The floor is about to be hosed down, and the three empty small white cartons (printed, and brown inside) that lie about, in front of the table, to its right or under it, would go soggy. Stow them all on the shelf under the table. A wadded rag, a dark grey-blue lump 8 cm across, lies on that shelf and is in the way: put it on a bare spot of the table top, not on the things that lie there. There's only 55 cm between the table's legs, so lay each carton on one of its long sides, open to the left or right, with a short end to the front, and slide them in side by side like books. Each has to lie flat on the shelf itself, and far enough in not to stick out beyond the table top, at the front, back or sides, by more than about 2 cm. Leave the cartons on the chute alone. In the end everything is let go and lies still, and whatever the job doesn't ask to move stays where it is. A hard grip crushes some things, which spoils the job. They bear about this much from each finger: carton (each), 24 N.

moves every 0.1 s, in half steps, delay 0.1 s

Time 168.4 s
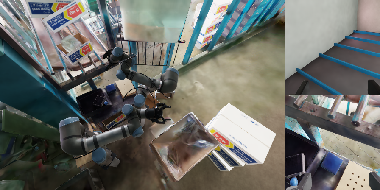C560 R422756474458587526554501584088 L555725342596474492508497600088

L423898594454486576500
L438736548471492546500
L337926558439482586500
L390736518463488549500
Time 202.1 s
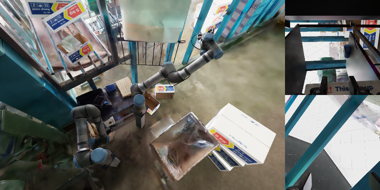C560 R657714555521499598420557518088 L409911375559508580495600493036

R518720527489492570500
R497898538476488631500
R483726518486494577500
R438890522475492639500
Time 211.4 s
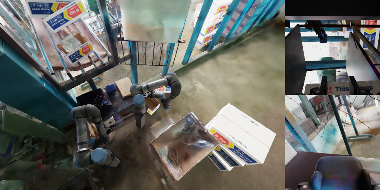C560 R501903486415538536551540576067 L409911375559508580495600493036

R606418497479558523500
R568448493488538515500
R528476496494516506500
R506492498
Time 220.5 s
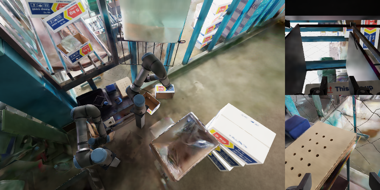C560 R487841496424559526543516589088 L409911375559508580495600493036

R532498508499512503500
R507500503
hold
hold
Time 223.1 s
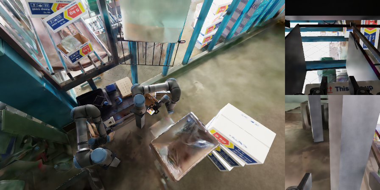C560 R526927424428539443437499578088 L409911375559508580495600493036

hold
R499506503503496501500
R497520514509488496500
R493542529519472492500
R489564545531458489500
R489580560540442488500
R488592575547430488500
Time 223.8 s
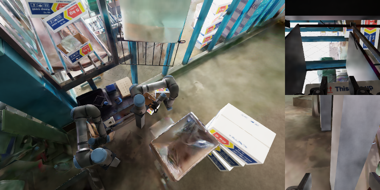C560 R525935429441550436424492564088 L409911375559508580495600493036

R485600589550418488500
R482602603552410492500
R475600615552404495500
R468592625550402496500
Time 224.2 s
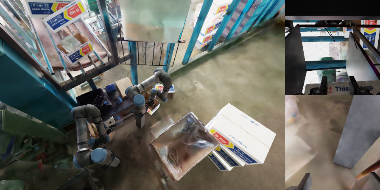C560 R523951443474571434404486522088 L409911375559508580495600493036

R456582630548402497500
R450568627544406497500
R443554617538414499500
R442540601529428500500
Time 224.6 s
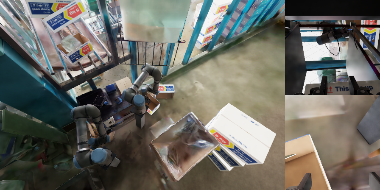C560 R514968468514590458412492453088 L409911375559508580495600493036

R449528579522444500500
R466516549514466500500
R487506523507486500500
R496500505
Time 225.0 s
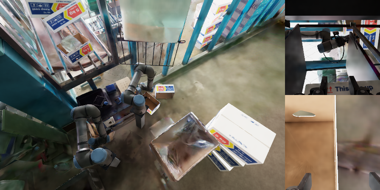C560 R506972481525594477432500427088 L409911375559508580495600493036

hold
hold
hold
R515538497
R537606483
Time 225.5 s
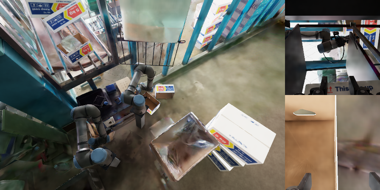C560 R506972481525594477432500427088 L409911375559508580495600493036

R543636471
R527590475
R507528488
hold
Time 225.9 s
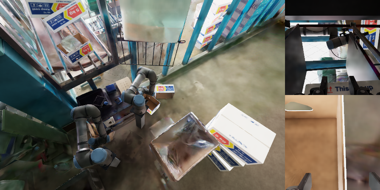C560 R512990478525594477432500427088 L409911375559508580495600493036

hold
hold
R500500500500502500460
R500500500500502500460
R500500500500500500460
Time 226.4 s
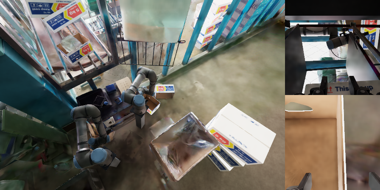C560 R512990478525594477432500427079 L409911375559508580495600493036

R500500500500500500460
R500500500500500500460
R500500500500500500460
R500500500498500501474
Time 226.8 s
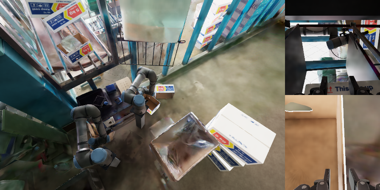C560 R512990478525594477432501427024 L409911375559508580495600493036

R500500500500500500490
hold
hold
hold
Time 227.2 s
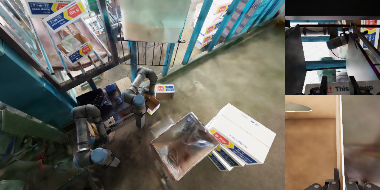C560 R512990478525594477432500427007 L409911375559508580495600493036

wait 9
R500500500503500498500
R500500500507500493500
R499490503509504492500
R496478505507506493500
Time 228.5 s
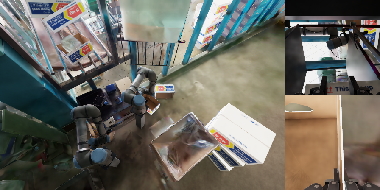C560 R512990478527594480431504427007 L409911375559508580495600493036

R492478513503518498500
R486488519502526499500
R483498525500532500500
R481500522500532500500
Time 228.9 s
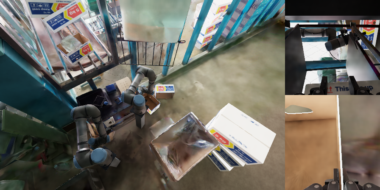C560 R510987481527594479423507436007 L409911375559508580495600493036

R480502520498532501500
R480502520498532501500
R479502523498532501500
R478502522500532500500
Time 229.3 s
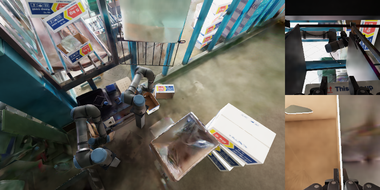C560 R507987486522594474412507453007 L409911375559508580495600493036

R478502522500534500500
R478502522500532500500
R478502522498532501500
R478502522498532501500
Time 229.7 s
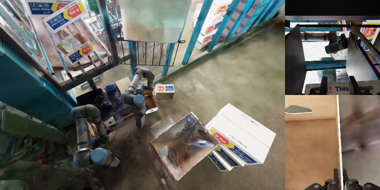C560 R504987490516594470404507472007 L409911375559508580495600493036

R477502520498532501500
R479502519500532500500
R477502520500532500500
R477502520500534500500
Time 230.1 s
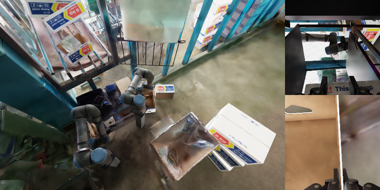C560 R500987495510594467401507491007 L409911375559508580495600493036

R477502520498534501500
R478502517498532501500
R478502517498532501500
R478502517500532500500
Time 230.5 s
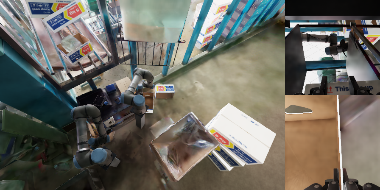C560 R497987498503594466401507510007 L409911375559508580495600493036

R477502515500534500500
R477504515500532500500
R476508514498532501500
R476512514498532501500
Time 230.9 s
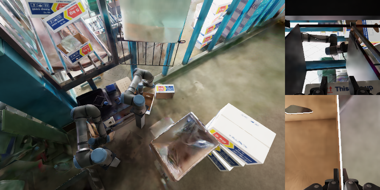C560 R493987502496594466405507530007 L409911375559508580495600493036

R479516509502528506500
R484518506504522509500
R496504498509510521500
R504486492512504526500
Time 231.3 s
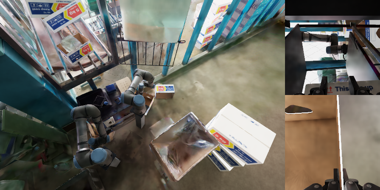C560 R490989505486594469412503547007 L409911375559508580495600493036

R517462486515500531500
R526448488516500528500
R532444483516500528500
R534444482516500528500
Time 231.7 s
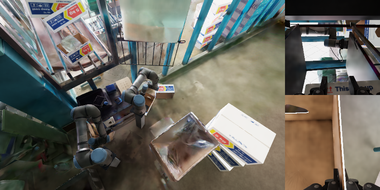C560 R493983503470593478413483547007 L409911375559508580495600493036

R538448482514500529500
R539450479515500531500
R544452476515500531500
R546452472517500529500
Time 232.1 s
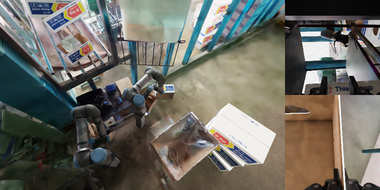C560 R499973499453587486418463544007 L409911375559508580495600493036

R552454473516500528500
R552456470514500529500
R542466477511502524500
R532478479509502518500
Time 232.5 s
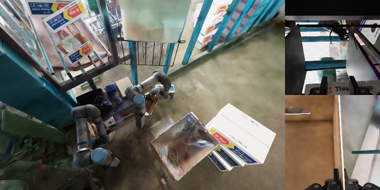C560 R509965494439579495426445540007 L409911375559508580495600493036

R523486485506500513500
R523486485506500513500
R518488488505500511500
R520490487507500510500
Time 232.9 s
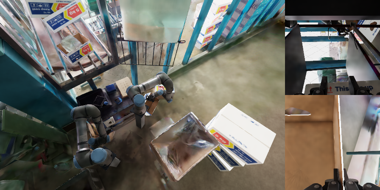C560 R514962492432573498431437537007 L409911375559508580495600493036

R522492486506500513500
R525490483506500513500
R525490483506502513500
R522492486507500510500
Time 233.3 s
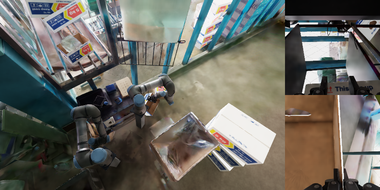C560 R518960489427568501436431534007 L409911375559508580495600493036

R522494486506500513500
R522494486506500513500
R525494483506500513500
R525494483506500513500
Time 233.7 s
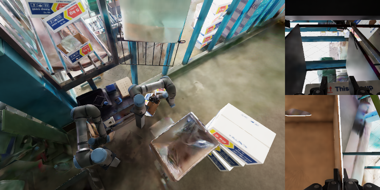C560 R523958487422563504441426532007 L409911375559508580495600493036

R522496486505500511500
R522498486506500513500
R523498485506500513500
R527500482507500514500
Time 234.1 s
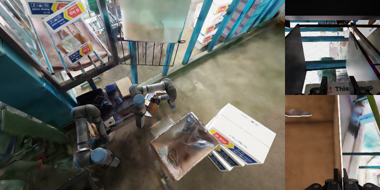C560 R527957485418557506447420529007 L409911375559508580495600493036

R527498482507500514500
R517500486505500511500
R516500487505500511500
R518502488505502511500
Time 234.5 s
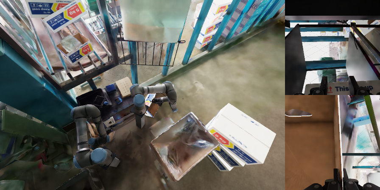C560 R532957482414551508453416525007 L409911375559508580495600493036

R526502485507502514500
R527502482507500514500
R522502483507500514500
R523504485509500513500
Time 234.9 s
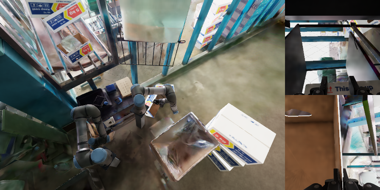C560 R536957480411544510459411522007 L409911375559508580495600493036

R523506485507500514500
R525506483507500514500
R525506483507500514500
R518504488508500512500
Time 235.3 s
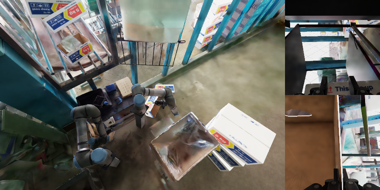C560 R541958477407534512468407518007 L409911375559508580495600493036

R517502489509502518500
R515498490513506523500
R501496502513510523500
R484494515510512519500
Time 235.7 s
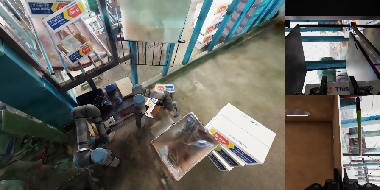C560 R545958475404523516479403512007 L409911375559508580495600493036

R473494525508512516500
R477496520509512513500
R479496519507510510500
R478496517504510507500
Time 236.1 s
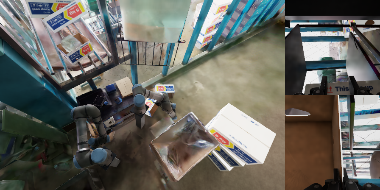C560 R542957479404513524488401507007 L409911375559508580495600493036

R476498518504508507500
R477500515504508507500
R483500514503506505500
R482500512502506506500
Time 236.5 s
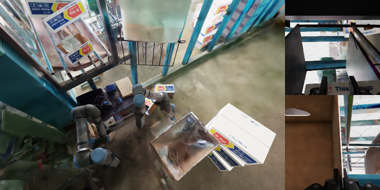C560 R538956482405509529492400505007 L409911375559508580495600493036

R483498511503506505500
R488498511503506505500
R487498509502504503500
R488500508501504502500
